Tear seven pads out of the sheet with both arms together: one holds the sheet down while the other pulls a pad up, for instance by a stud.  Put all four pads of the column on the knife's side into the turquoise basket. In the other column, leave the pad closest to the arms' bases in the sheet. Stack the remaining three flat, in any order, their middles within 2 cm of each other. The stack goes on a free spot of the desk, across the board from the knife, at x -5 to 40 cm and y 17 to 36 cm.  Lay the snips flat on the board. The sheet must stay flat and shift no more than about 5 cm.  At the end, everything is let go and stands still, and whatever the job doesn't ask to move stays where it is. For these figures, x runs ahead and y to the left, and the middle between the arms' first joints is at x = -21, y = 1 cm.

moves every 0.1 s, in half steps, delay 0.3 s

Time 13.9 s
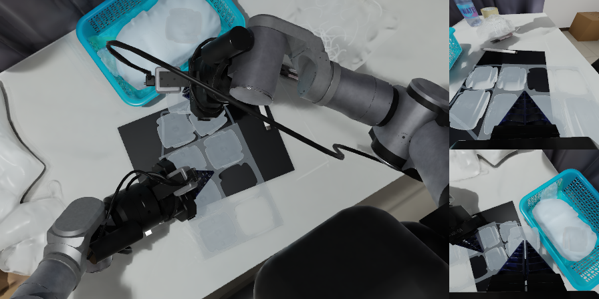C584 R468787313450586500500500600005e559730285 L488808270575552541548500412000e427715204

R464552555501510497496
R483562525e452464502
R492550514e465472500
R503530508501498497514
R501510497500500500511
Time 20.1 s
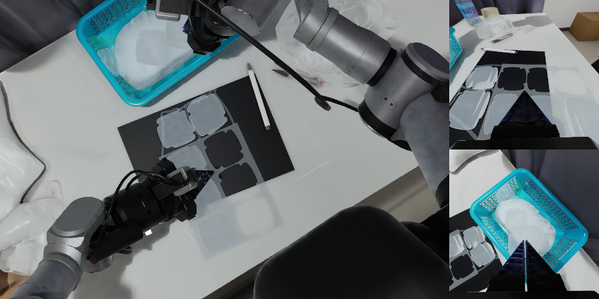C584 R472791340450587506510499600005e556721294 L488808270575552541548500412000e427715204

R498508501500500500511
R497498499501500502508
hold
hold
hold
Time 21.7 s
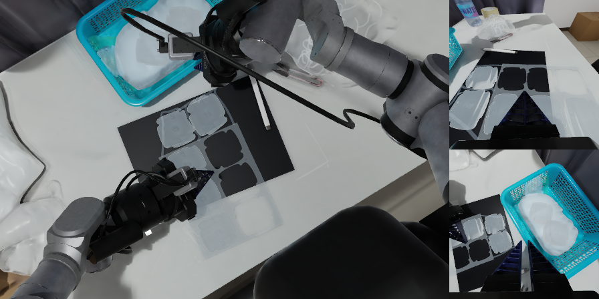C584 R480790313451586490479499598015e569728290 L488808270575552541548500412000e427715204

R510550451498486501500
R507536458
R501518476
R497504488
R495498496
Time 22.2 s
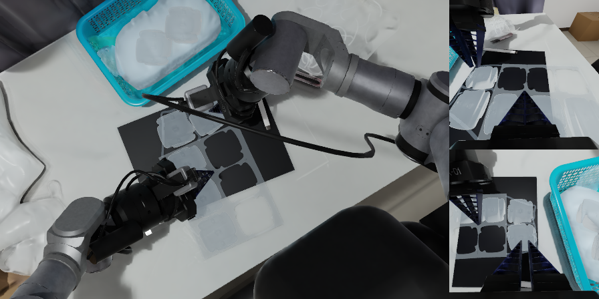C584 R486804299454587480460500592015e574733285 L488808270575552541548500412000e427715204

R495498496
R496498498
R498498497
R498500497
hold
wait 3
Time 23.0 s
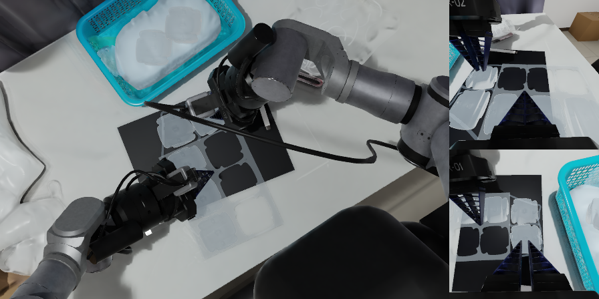C584 R485805298454586480459500591015e574734284 L488808270575552541548500412000e427715204

R500514500
R500526500
R502522499
R503514498
R502506499500500500485
R502504499500500500485
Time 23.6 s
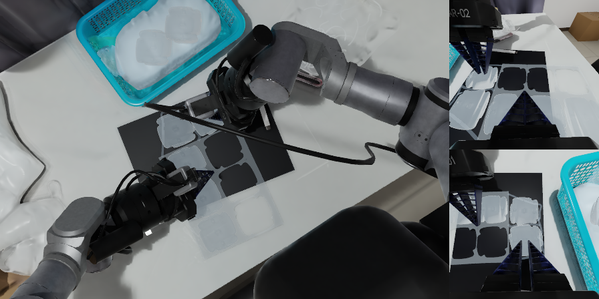C584 R485808298454586480459500591015e574734284 L488808270575552541548500412000e427715204

R502502499499500498495e503490512
Re504488514
R502494499
R502484499
R502474499
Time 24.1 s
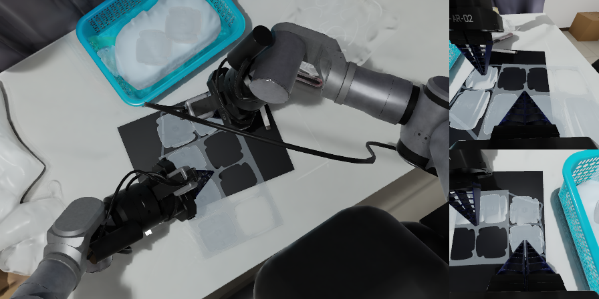C584 R485808297454586480460500591005e574734284 L488808270575552541548500412000e427715204

R503466501
R499476506
R499490506
hold
hold
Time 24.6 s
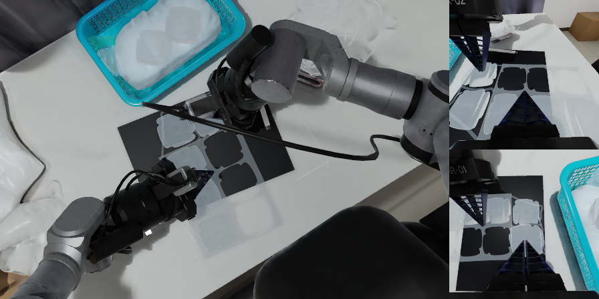C584 R485803297454587479459501591005e575732286 L488808270575552541548500412000e427715204

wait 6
R494480506502508499496
R490462511500514500496
R471430530501526502496
R461408548503540501496
R432430573504538502496
R413470587502534503496
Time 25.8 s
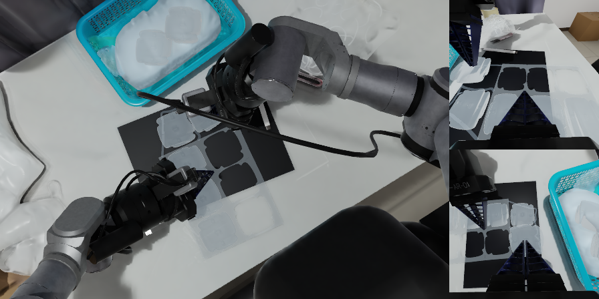C584 R482794302453587487475501597005e570730288 L488808270575552541548500412000e427715204

R410494598500534500496
R413500599500534500496
R432522577500526500496
R455544553499516498496
R480554529499508498496
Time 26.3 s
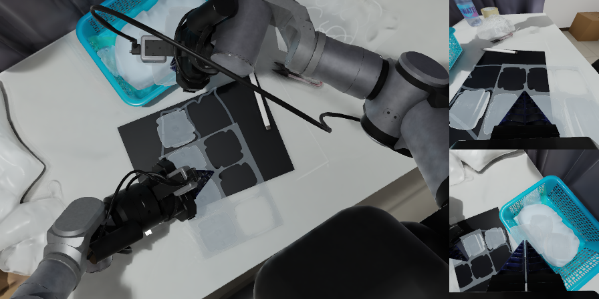C584 R461787325450586503506499600005e554723291 L488808270575552541548500412000e427715204

R490548514
R497530502497500499514
R497508499499500498511
R497498499500500500508
R498502497
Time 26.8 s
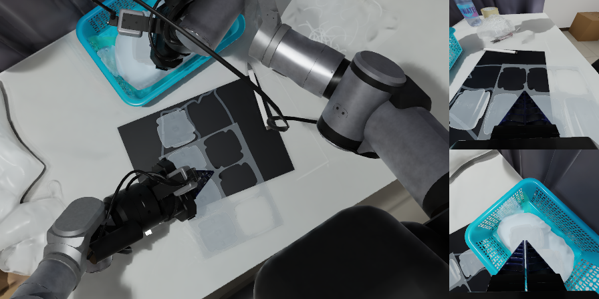C584 R457797331451587505511500599007e541718290 L488808270575552541548500412000e427715204

R498502497
R498502497
hold
hold
hold
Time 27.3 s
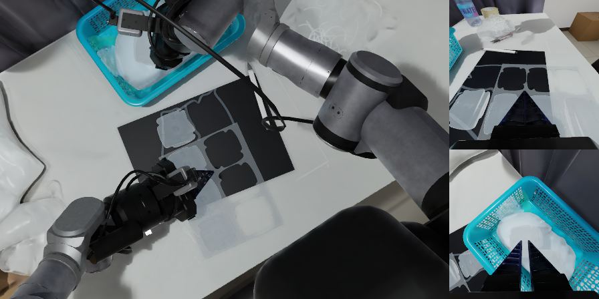C584 R457797331451587505511500599015e541717290 L488808270575552541548500412000e426714204

hold
R503484493 L500486500
R506468487 L500474500
R524460459501498506485 L496468490496504509515
R540458431502496511485 L496468486493506516515
R554478401502492515500 L495474477492508521511
R554494389503490520500 L494484471490508525500
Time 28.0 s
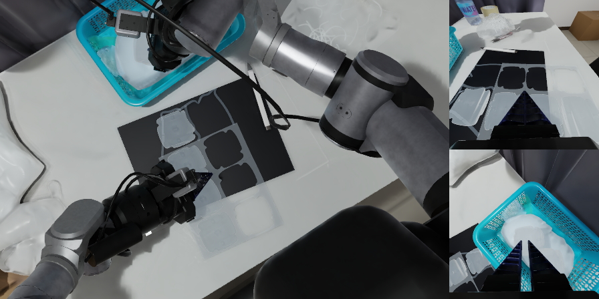C584 R458791327449586505511501599005e548721289 L487806268572556540548500412004e424710205

R561516382500490519500 L493486469488510526500
R560522388499490522500 L492486468487510525500
R562536391499492522500 L495486473489510523500e498458515
R564546394500492519500 L495488473490508522500
R562550396500492519500 L496488486494506518500e498476504
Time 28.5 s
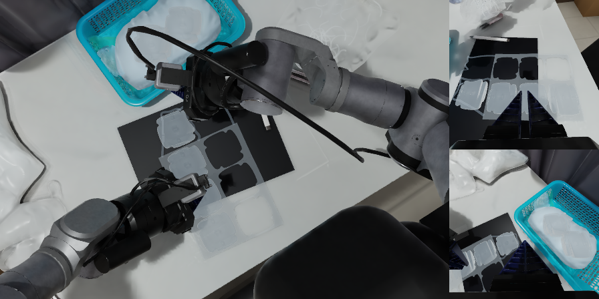C584 R471789301434575502504500600000e576736279 L483804261560575529543500410014e421695211

R559550402500492519500 L497488495497504514500e496486498
R546550415497496511500 L498488501500502507500
R532546431 L501490506
R517534447 L502494503e494510483
R513528457 L504496502e491518475
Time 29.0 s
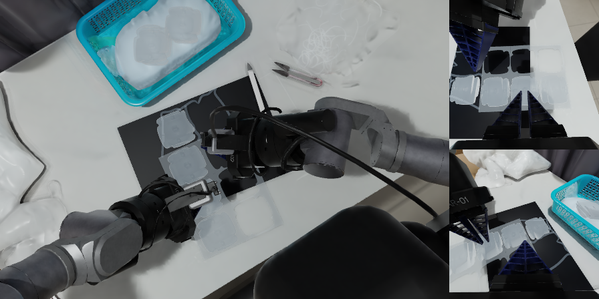C584 R484800277422563498497499600000e598741261 L482804257553582523540500409014e421691211

R507516477 L504494502
R505508490 L504494502
L501496502
R502502496 L501496502
R502502496 L502496503
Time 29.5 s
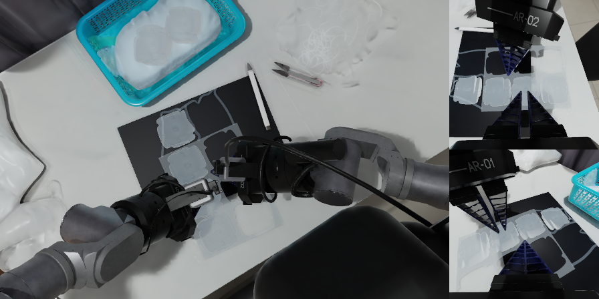C584 R486805269422563498498500600000e601741254 L482803257553582523540500409014e420692209

R502502496
hold
hold
hold
hold
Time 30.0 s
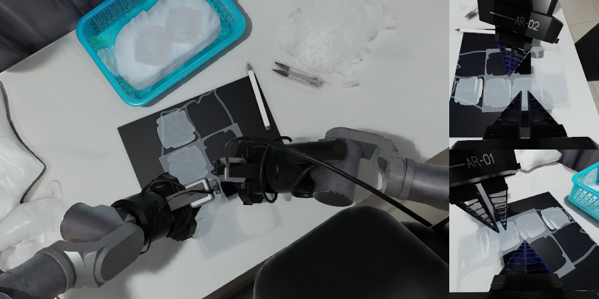C584 R487806269422563498498500600000e601741253 L482803257553582523540500408014e420692209

R498508501 L499504498
R497514502 L499508498
R499512503 L499510498
R499506503 L502510499e497524480
R498506501 L503506501e495526477
R499506503
hold
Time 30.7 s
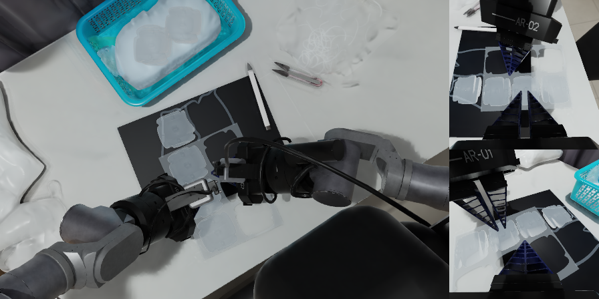C584 R487808269422563498498500600000e601742253 L482804257553582523539500408014e420694208

hold
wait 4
L498512501
L498524501
L502522499
L503512501e501528483
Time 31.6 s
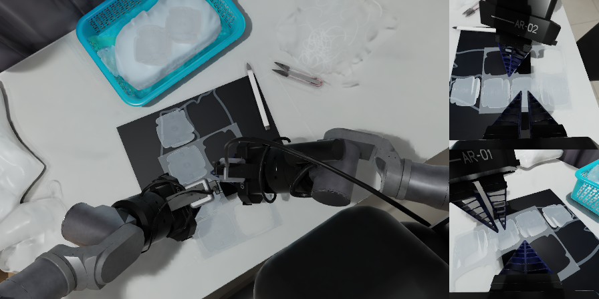C584 R486808269422563498497500600000e601742254 L482805257552582523540501408014e420697206

L503504501500500500486e499524479
L503502501500498500486
L501500502500500500494
L500500500
L500492500
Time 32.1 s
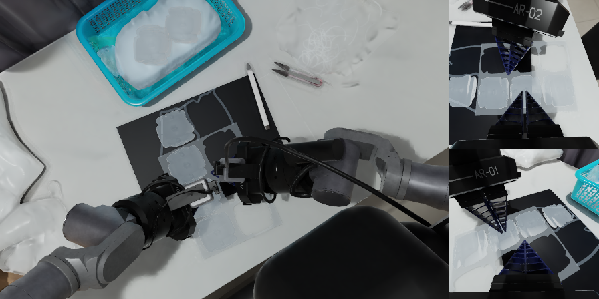C584 R486808269422563498498500600000e601742254 L482808257552582523540500408005e420702203

L500484500e496500486
L502472499e492494484
L503466501
L504478502
L502490503
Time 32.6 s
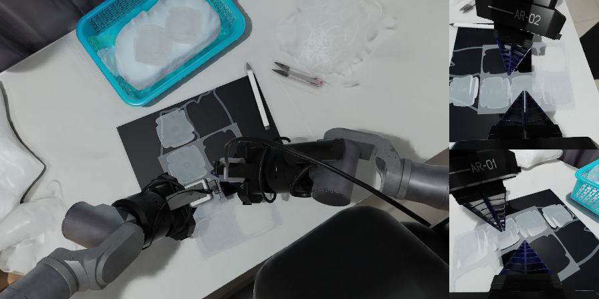C584 R486808269422563498498500600000e601742254 L481805257552582523540500408005e419701202

hold
hold
hold
hold
L482498494500490500496
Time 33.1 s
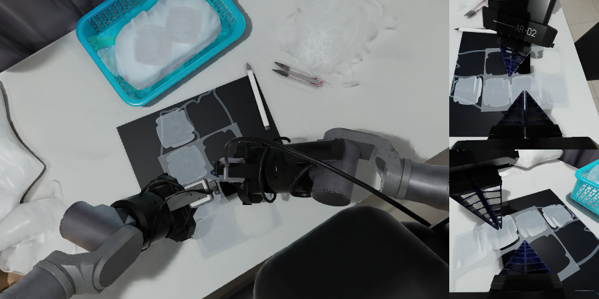C584 R486808269422563498498500600000e601742254 L482803257553582523540500408005e418699198

L464498487500482500496
L427500465500464500496
L401500451499448498496
L387502438497442499496
L389500442499442498496
L397500448499446498496
L405504453499450498496e513500403
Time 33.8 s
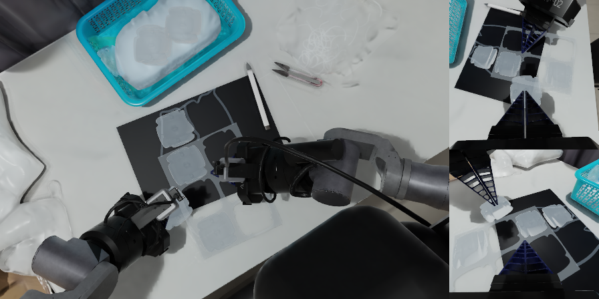C584 R486808269422563498498500600000e601742254 L461802249540582540570501429005e414694184

L442522470500470500496e512516448
L468544480500490500496
L493534493
L494522494
L501508502500500500514
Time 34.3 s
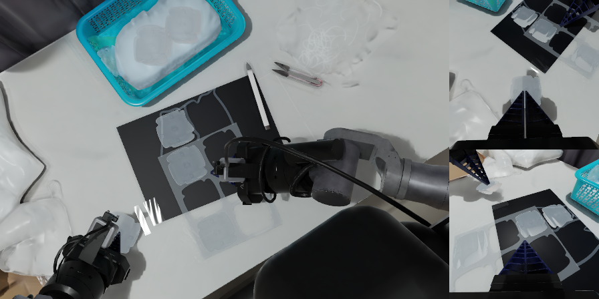C584 R486808269422563498498500600000e601742254 L441807240526582552590500456005e415693166

L503504501500500500511
L502502499500500500508
hold
hold
hold
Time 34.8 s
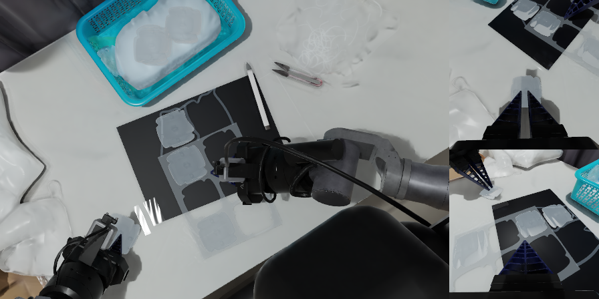C584 R486808269422563498498500600000e601742254 L441808240525582552590501456015e415694167

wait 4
L501482502
L501466502
L521466527498514501500
L544474553498530504500
L569482582499546506500
L581496589496554505500
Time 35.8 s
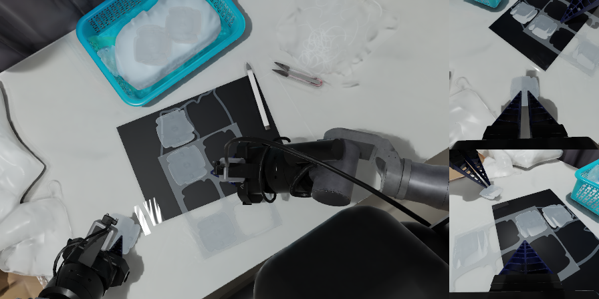C584 R486808269422563498497500600000e601742254 L443805240527583549588500453015e415693171

L582498598496556505500e516542610
L576498596497554507500e529548604
L573498591498546504500
L565500582499544506500
L543504558500524504500
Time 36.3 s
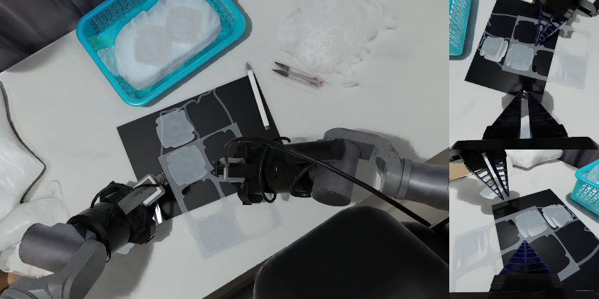C584 R486808269422563498497500600000e601742254 L464803261543585529556500417015e417697194

L528508537
L508508514
L501502506
L495500503
L497498502
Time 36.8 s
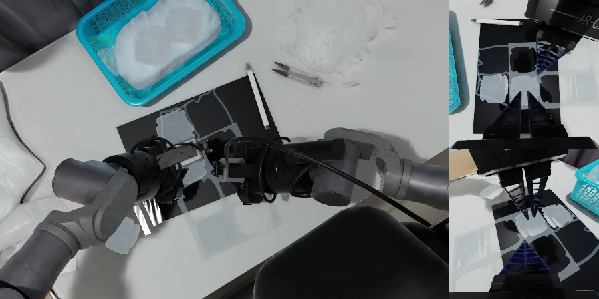C584 R486808269422563498497500600000e601742254 L475805274546587520540500408015e424704210

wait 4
R500502500 L498512501
R500504500 L498526501
L501524497
L502514496
L502506499499498498485
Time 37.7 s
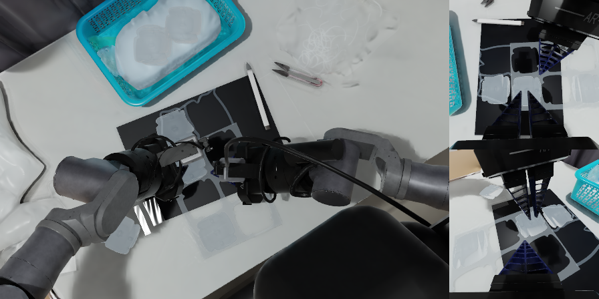C584 R486808269422563498497500600000e601742254 L474807275545587520539501408015e424705211

L503504498499498498485
L500502500500500500495
L500500500
L500492500
L500484500
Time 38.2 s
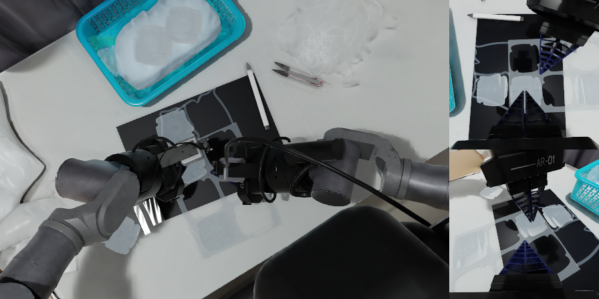C584 R486808269422563498497500600000e601742254 L475808274546587520540500408005e425705211

L502474499
L502466499
L501478502
L501492502
hold
hold
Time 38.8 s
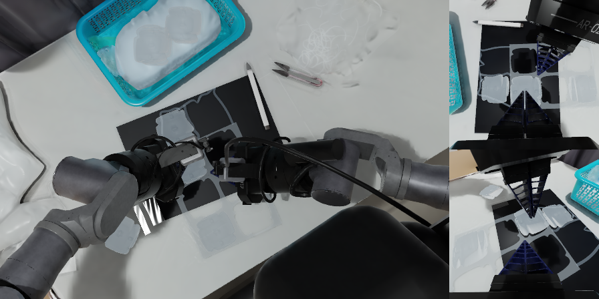C584 R486808269422563498497500600000e601742254 L475803274546587520540500408005e423702210

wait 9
L486500485500490500496
L470500471500482500496
L444502436499468498496
L425502410499454498496
L415504393497446499496
L420502394498446497496
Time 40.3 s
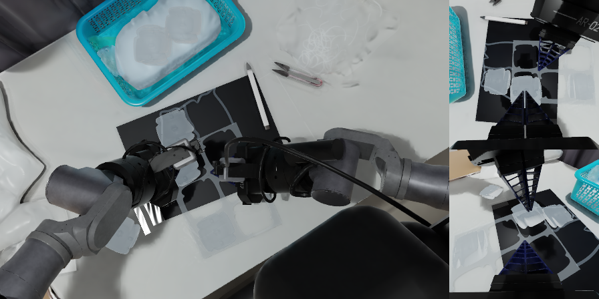C584 R486808269422563498497500600000e601742254 L468801270542586528553501415005e420699202

L422502397498448497496
L423502402499450498496
L449516433499468498496
L471536457497486499496
L488530484e506524487
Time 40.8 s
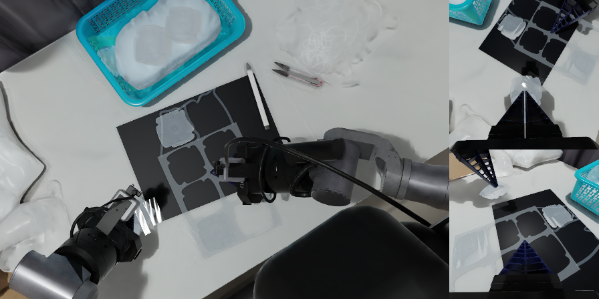C584 R486808269422563498497500600000e601742254 L444802243524586544588501452005e414692176

L496522490e505520490
L502510499501498497514
L501504497499498498511
L502502496500500500508
L502502496
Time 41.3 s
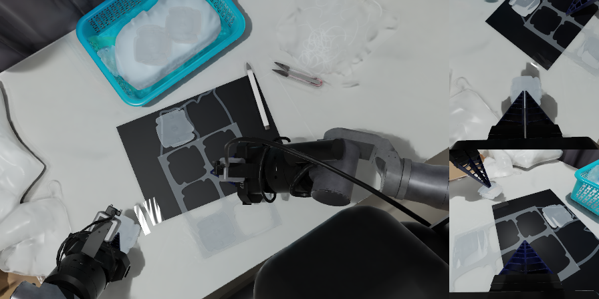C584 R486808269422563498497500600000e601742254 L441807240522586545590500456007e415694169

L502502496
L501502497
L501502497
hold
hold
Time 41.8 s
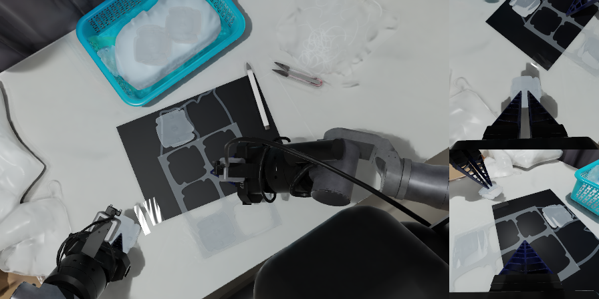C584 R486808269422563498497500600000e601742254 L441807240522586545590500456015e415693168

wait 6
L502482503
L504464507
L523470556500520500500
L545486599500540500500
L553492627503548501500
L549498625501548502500e518544613
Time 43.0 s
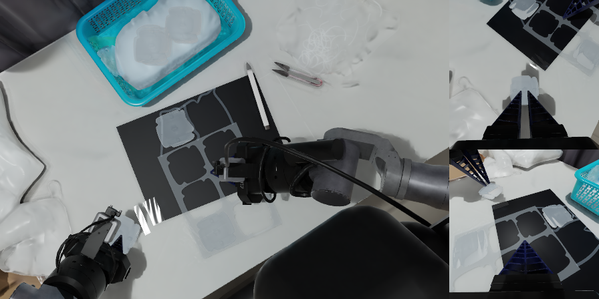C584 R486808269422563498497500600000e601742254 L443803242525587543587499451015e415693173

L551500628501548502500e535556613
L552496633503546501500
L547496626503544501500
L542496617503540501500
L533504580500520500500
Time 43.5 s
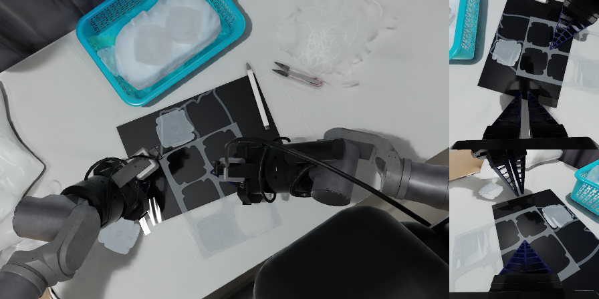C584 R486808269422563498497500600000e601742254 L459804273542587527556499417015e420702201

L525508548500504500500
L512508516
L506500506
L499496503
L499496503
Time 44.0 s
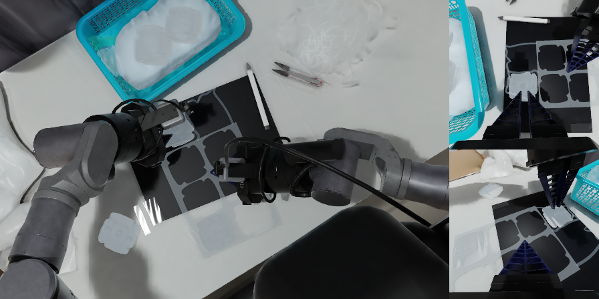C584 R486808269422563498497500600000e601742254 L468805290546586520540500408015e433709220

L499496503
L499496503
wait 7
L501512502
L501524502
L504522500
L502516496
L503508498500500500485
